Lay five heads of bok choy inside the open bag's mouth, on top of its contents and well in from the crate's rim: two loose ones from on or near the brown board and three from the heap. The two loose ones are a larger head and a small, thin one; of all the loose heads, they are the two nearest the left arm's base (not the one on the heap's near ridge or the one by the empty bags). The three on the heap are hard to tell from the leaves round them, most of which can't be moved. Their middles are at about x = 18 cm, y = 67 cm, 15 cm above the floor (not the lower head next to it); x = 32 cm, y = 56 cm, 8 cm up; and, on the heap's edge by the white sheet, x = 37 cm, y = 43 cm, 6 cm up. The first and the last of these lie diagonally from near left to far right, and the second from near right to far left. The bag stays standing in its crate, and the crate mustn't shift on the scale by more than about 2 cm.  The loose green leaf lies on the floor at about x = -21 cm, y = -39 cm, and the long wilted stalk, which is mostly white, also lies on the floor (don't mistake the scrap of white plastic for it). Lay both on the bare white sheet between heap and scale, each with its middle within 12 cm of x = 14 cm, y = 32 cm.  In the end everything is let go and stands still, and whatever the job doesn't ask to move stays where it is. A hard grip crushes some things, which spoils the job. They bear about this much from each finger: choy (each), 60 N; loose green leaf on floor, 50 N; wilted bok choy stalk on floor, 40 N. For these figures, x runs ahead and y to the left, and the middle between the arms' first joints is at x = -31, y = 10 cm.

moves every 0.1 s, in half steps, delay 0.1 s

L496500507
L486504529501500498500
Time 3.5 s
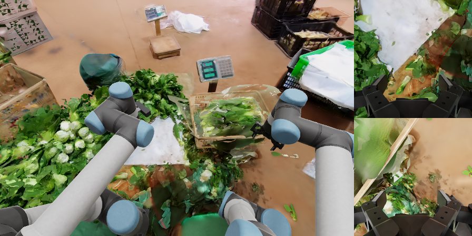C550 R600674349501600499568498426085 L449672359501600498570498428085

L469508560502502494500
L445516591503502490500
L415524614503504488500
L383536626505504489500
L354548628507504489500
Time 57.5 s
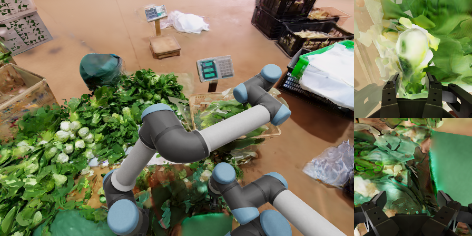C550 R540720303500600500482500402085 L602671412510594532400510500042

L500498500
L498498499
hold
L498498499
L500498500
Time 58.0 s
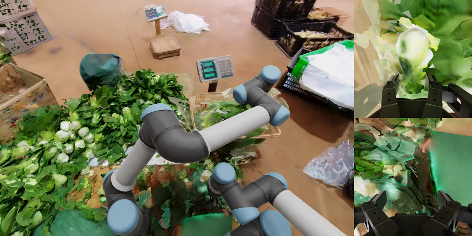C550 R540720303500600500482500402085 L602672412510594532400510500042

hold
L500500500
hold
L498502499
hold
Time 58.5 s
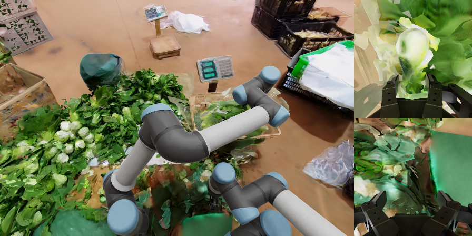C550 R540720303500600500482500402085 L602673412510594532401510500042

L498500499
L500496500
L500498500
hold
hold
L500496500
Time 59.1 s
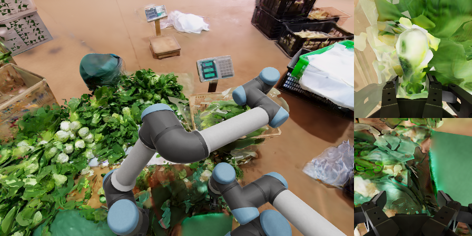C550 R540720303500600500482500402085 L602674412510594532401510500042

L500496500
L500496500
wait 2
L500498500500500500517
L500498500500500500517
L500498500500500500517
L500498500501500498513
hold
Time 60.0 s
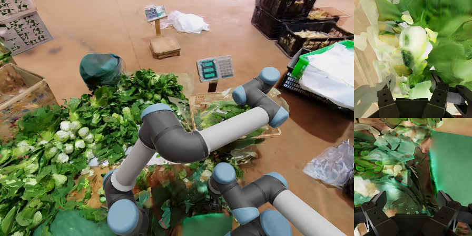C550 R540720303500600500482500402085 L602673412510594532401510500058

hold
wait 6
L500490500
L498478499
L500468500
L500466500
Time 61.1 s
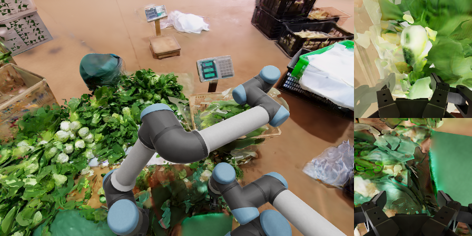C550 R540720303500600500482500402085 L602671412511594532401511501059

L500464500
L500466500
L500468500
L499466502
L499482502
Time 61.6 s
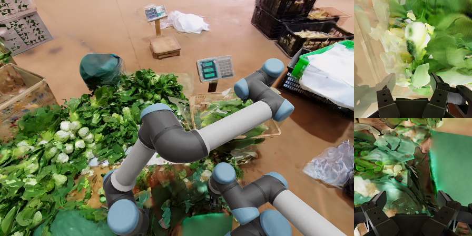C550 R540720303500600500482500402085 L602663411511594532401511501059

L502482501498500501526
L502480501498500501526
L501478502499500502525
L499492504500500500513
L499502504
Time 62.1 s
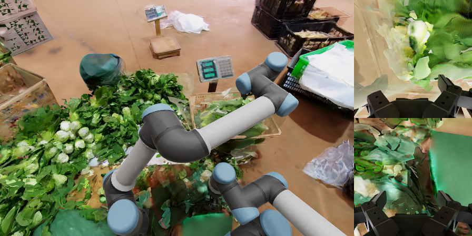C550 R540720303500600500482500402085 L602657411511594532401511501084

L499506502
hold
hold
hold
hold
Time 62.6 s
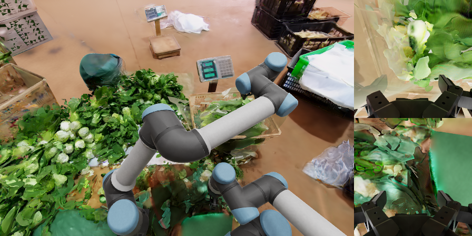C550 R540720303500600500482500402085 L602658411511594531401511501085

L492500500
L469496500498494501500
L436490497494490500500
L402484494492484500500
L369482485488480499500
L343484476486474498500
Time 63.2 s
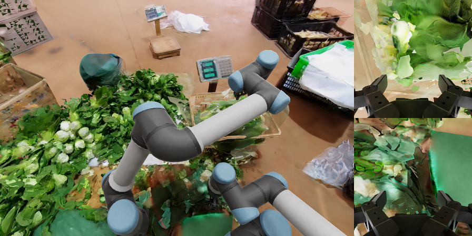C550 R540720303500600500482500402085 L589657411508596528401510494085

L321490464484472500500
L308496452484468500500
L297506439482468499500
L294516428482466499500
L297526416482466499500
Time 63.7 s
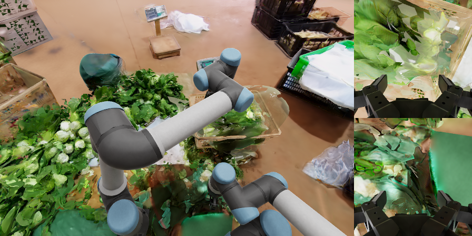C550 R540720303500600500482500402085 L547656401503599517405508469085

L305536410484466500500
L318546405484468500500
L339550407484470500500
L362548413485472500500
L388544424490478499500
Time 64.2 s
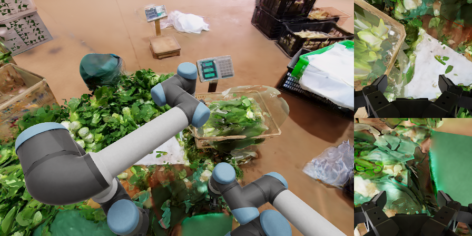C550 R540720303500600500482500402085 L506666381500600503416502446085

L417536440492484500500
L450524462494490500500
L477510484498494501500
L495502497
hold
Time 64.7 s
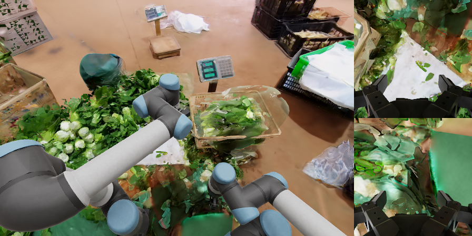C550 R540720303500600500482500402085 L492672371500600498422499438085

hold
hold
L485510500500496500500
L445534506500482500500
L385570511501462498500
L329604504501444498500
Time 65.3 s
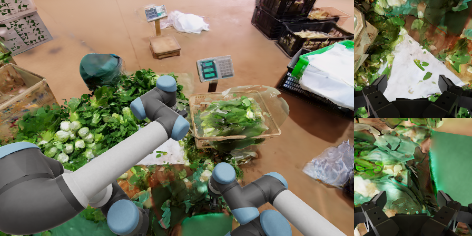C550 R540720303500600500482500402085 L486676372500600499426499433085

L289630483500430500500
L269646450500422500500
L266654414502416501500
L285648384502418501500
L315638365502422501500
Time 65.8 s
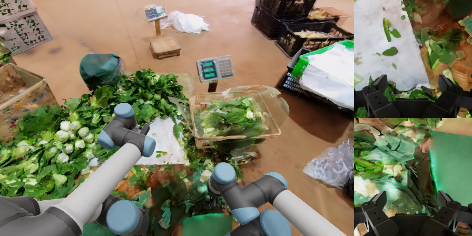C550 R540720303500600500482500402085 L438706362500600499474500403085

L356618366500434500500
L399592382500448500500
L442556422500468500500
L474524464502484501500
L494506492
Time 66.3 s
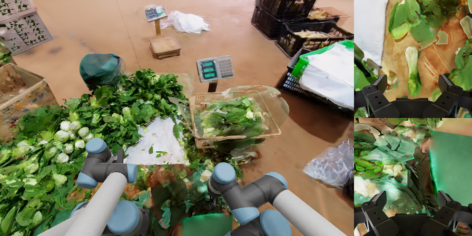C550 R540720303500600500482500402085 L412728337500600500517500401085

hold
hold
hold
hold
L504512501500498500479
L508524502500498500479
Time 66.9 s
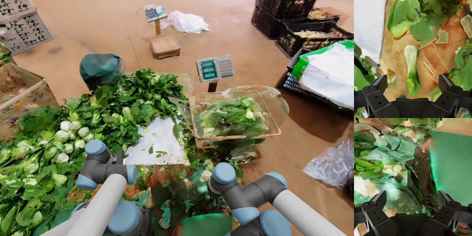C550 R540720303500600500482500402085 L411729336500600500518500402084

L510532503498496499480
L510532503498496499495
L510532501
L508524500
L506524500
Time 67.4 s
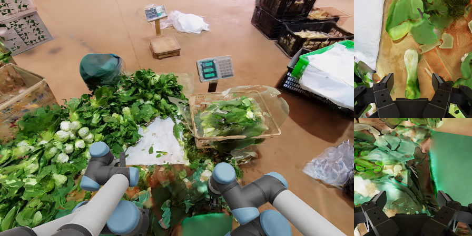C550 R540720303500600500482500402085 L413735337500600500521500402064

L502528501
L502534499
L500526500
L501520498
L500518500
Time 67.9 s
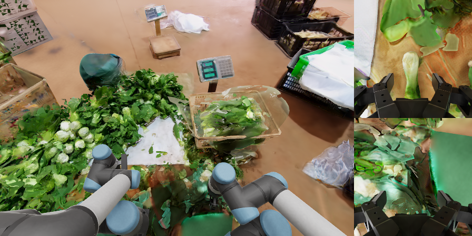C550 R540720303500600500482500402085 L414741337500600500521500402064

L501518498
L500514500
L501506498500498500460
L501502498500498500460
L501500498500500500460
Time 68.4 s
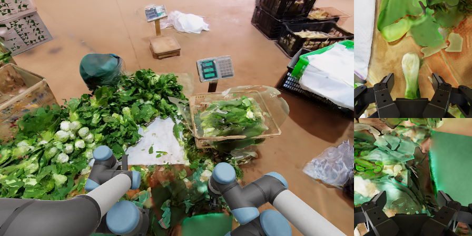C550 R540720303500600500482500402085 L414744337500600500521500402056

L500502500500500500460
L500502500500500500466
L500500500500500500470
L500500500500500500470
L500500500500500500470
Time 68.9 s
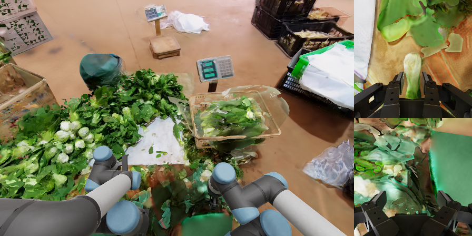C550 R540720303500600500482500402085 L414744337500600500521500402030

hold
hold
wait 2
L503500488
L506500477
L509500467
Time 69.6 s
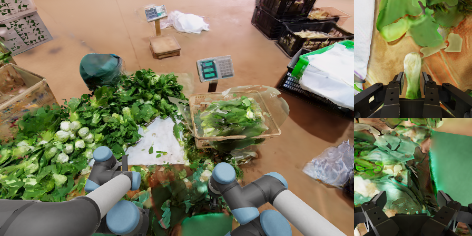C550 R540720303500600500482500402085 L414744336500600500522500402030

L507498467
L506498469
L506498471
L506500477
L504488486
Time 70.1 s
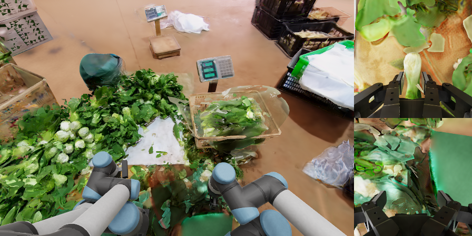C550 R540720303500600500482500402085 L415743329500600500522500402030

L501476496
L502466501
L501466502
L501466502
L499464502
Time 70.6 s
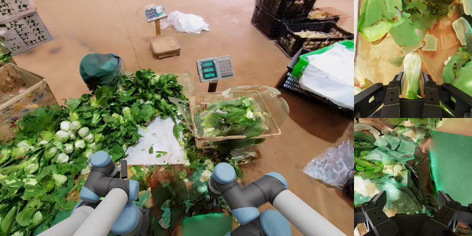C550 R540720303500600500482500402085 L416738328500600500522500402030

L499470502
L499482502
L501494502
hold
hold
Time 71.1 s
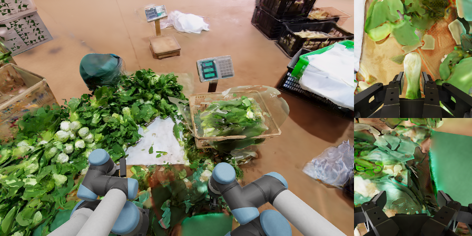C550 R540720303500600500482500402085 L416734328500600500522500402030

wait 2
L507490512500504500490
L526466540500516500490
L559432580500530500490
L600400612500544500490
L640376627500554500490
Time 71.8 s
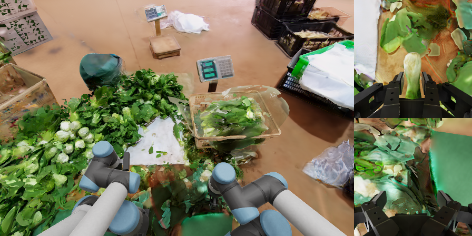C550 R540720303500600500482500402085 L422726337500600500510500400030

L674360622500562500490
L700352602500566500490
L712354574500566500490
L710362544500562500490
L688380517499554502490
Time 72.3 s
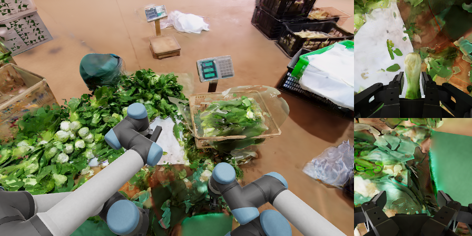C550 R540720303500600500482500402085 L464694360501600500462500407030

L649406499499542502490
L595442494500526500490
L540476496500512500490
L511496499
hold
